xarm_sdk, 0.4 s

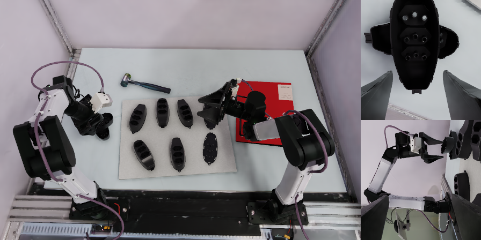R 334 -43 171, 37 93 -1, 0 -1 -100, 87. L 301 380 72, 21 -31 -93, -83 -56 0, 68. Camera -160 21 945, 49 1 -87, 2 -100 0
right.set_servo_cartesian([333.9, -42.9, 170.9, -90.8, -0.3, -21.5])
right.set_gripper_position(837)
left.set_servo_cartesian([301.1, 379.6, 72.0, 179.8, -21.9, -56.0])
left.set_gripper_position(653)

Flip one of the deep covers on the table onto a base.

right.set_servo_cartesian([334.0, -42.9, 171.0, -90.8, -0.3, -21.5])
right.set_gripper_position(830)
left.set_servo_cartesian([303.9, 378.5, 56.7, 179.7, -22.0, -56.0])
left.set_gripper_position(651)
